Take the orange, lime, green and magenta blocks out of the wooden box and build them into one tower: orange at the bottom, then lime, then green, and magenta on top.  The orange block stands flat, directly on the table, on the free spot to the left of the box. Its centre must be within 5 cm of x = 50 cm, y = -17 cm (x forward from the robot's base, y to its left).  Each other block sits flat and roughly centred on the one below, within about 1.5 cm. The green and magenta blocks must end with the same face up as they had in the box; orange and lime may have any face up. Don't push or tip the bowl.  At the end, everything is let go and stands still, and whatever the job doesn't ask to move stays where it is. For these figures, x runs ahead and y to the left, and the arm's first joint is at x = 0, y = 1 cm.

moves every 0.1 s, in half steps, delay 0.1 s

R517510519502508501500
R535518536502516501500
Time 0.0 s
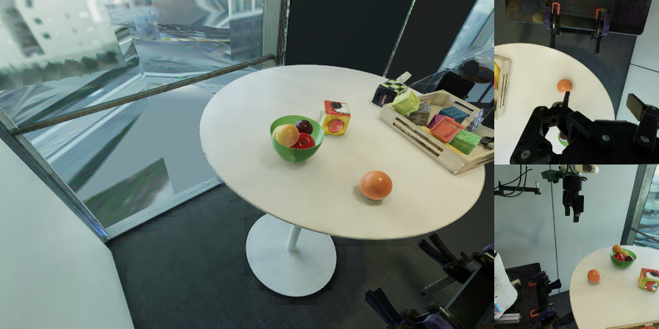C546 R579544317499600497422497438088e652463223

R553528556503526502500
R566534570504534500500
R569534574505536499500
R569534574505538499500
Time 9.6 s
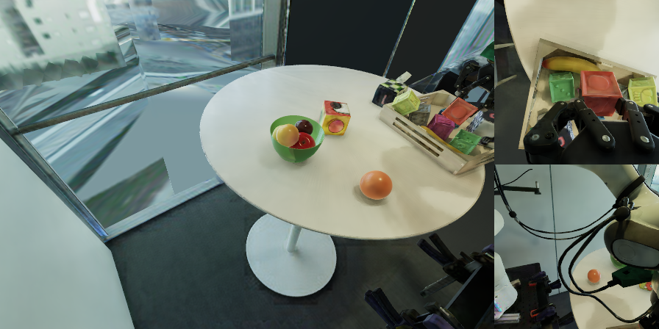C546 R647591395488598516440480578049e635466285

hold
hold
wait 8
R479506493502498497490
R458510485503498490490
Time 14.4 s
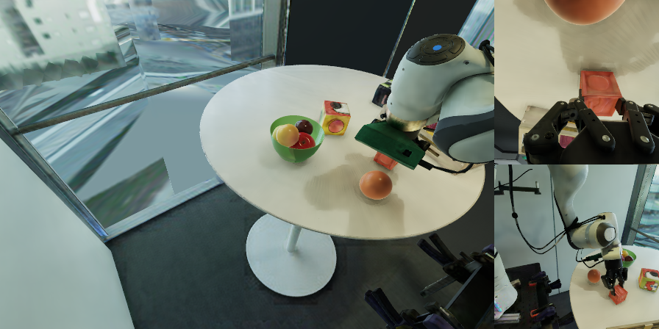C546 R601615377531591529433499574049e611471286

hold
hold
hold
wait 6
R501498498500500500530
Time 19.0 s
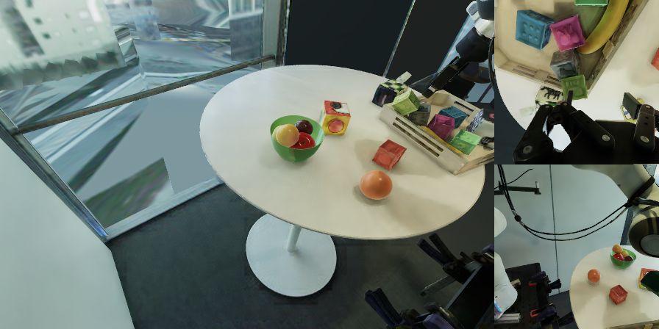C546 R633588414483596523427504431079e635471294

R508518551517472514500
R500522544515478513500
R494522538514484512500
R494522535512486511500
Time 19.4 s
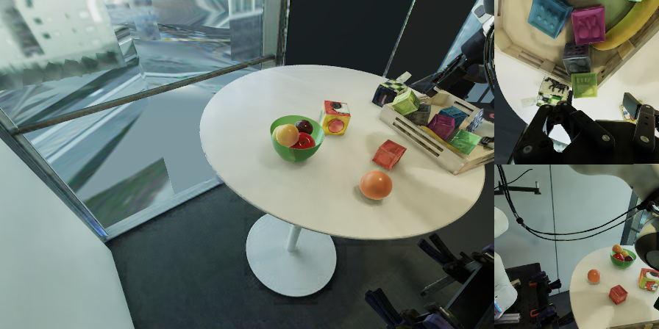C546 R636590419475593527438507422079e640474298

R495520534511488509500
R496518532511488509500
R498518531510488510500
R496516528508490509500
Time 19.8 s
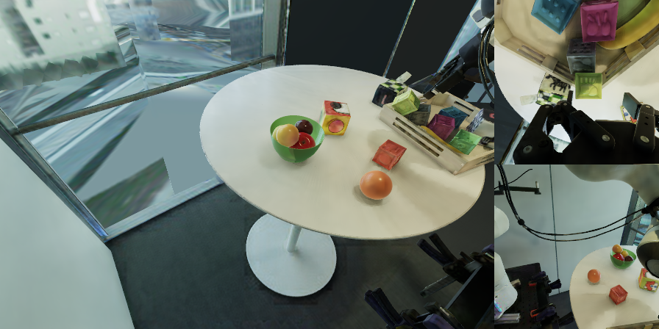C546 R636592421473592529441508419079e641475300

R498512524507494508500
R494508522507496508500
R492504518505498507500
R490502517505498507500
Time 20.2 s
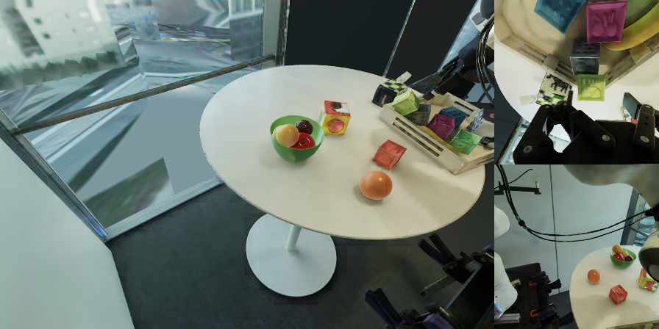C546 R637593422472591529443509418079e642477301

R491504516505498507500
R495504513503498506500
R499506511
R501504507
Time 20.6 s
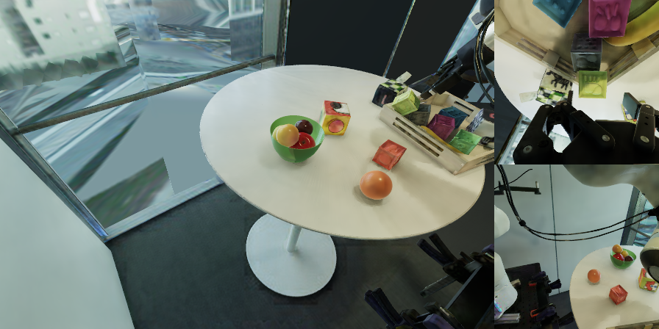C546 R636594424469590531443508418079e643478302

hold
hold
R498496496
R498496496
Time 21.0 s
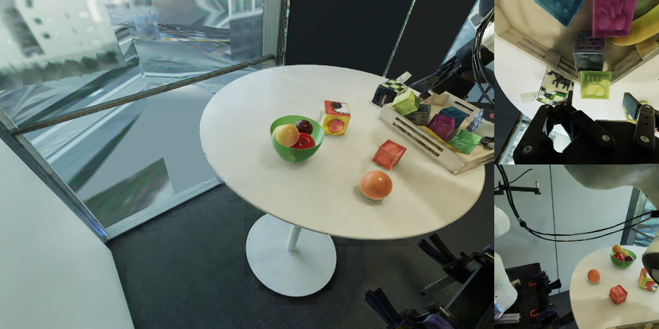C546 R636594425468590531443508418079e644478303

R500498496
R500498496
R500498496
R500498496
R500498496
R496514500
R491532504
R482554511
R476572521
R477572528
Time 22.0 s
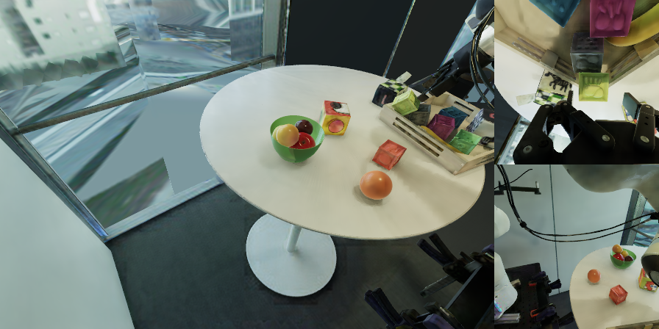C546 R634598424468590530444507418079e644480305

R479564532
R485548531
R490532526
R494518522
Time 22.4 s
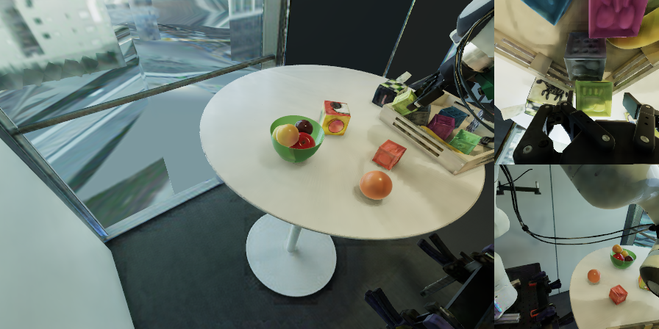C546 R632606426468590529444506418079e644484309

R496510519
R498506515
R498506512
R499506511504500498460
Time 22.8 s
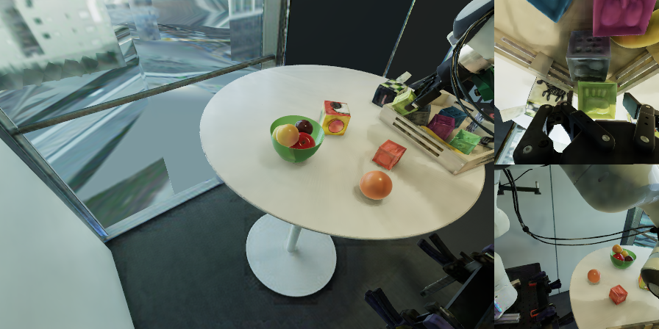C546 R631606428468590530443507418079e643486310

R499506506503500499460
R500504504501500498460
R502500501500500500460
R503498499500500500460
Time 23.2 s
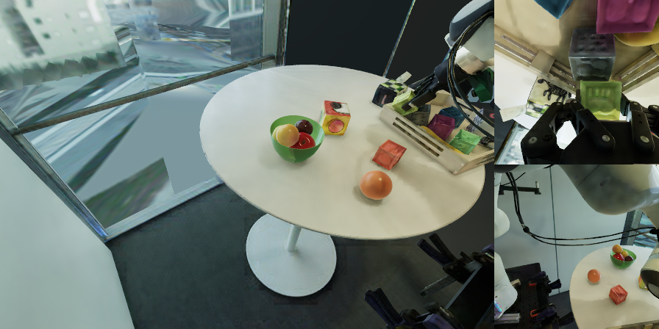C546 R631607429468590531443509418054e643486310

R502498497500500500460
R502498497500500500460
R502498497500500500460
R502486497
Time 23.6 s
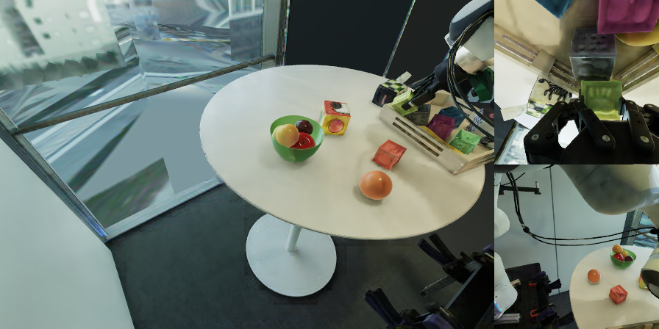C546 R631607429468590531443509418049e643486310

R499472497
R499446497
R500422496
R500406491
R499398486
R501424482494500499490
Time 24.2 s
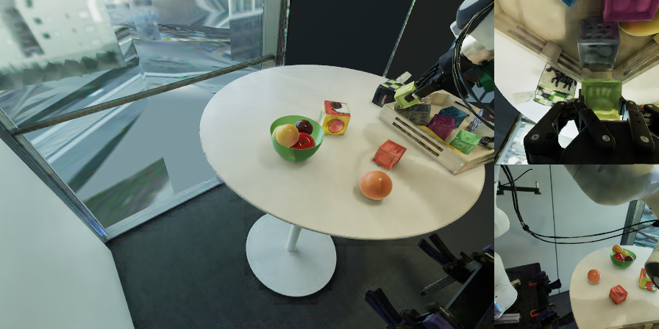C546 R631599431468589533444511418049e643484308

R502452480494502499490
R503480479492502498490
R503496479492502498490
R503500479490502497490
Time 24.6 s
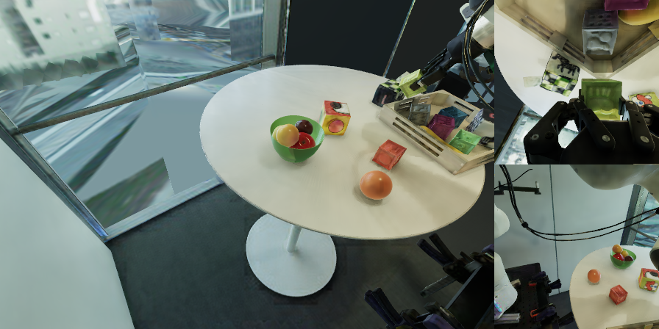C546 R631591431467588534445511418049e642480305

R503500479492502498490
R504498481493502496490
R503496486
R501494489
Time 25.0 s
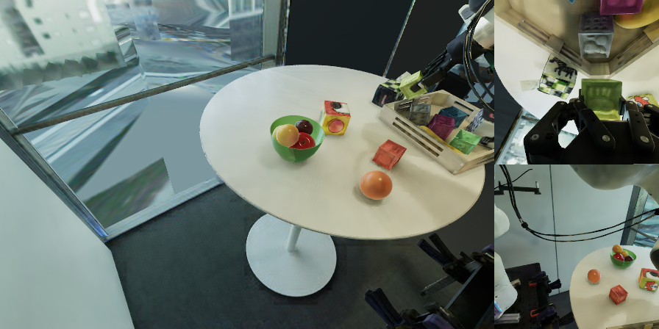C546 R631592430468589531444509418049e642480305

R500494491
R500496496
hold
hold
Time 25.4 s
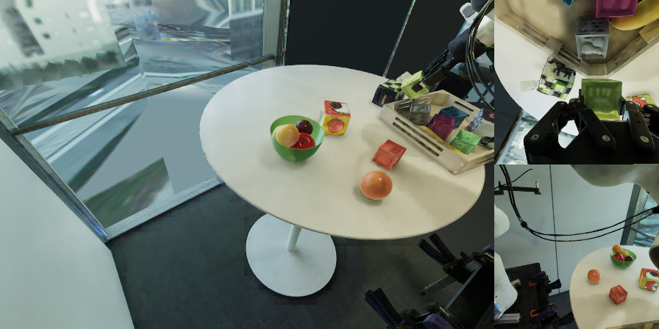C546 R631591429469590531444509418049e642479304

hold
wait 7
R486502480495502497490
R474502457488506493490
R458502432480508486490
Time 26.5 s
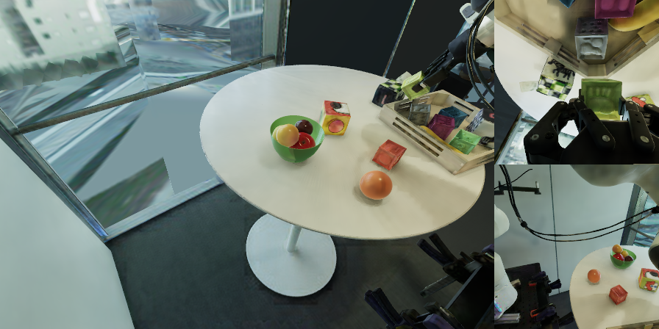C546 R631591428470590530444508418049e641479303

R448496413476510482490
R451490412476512482490
R452488406474514481490
R458488405473516478490
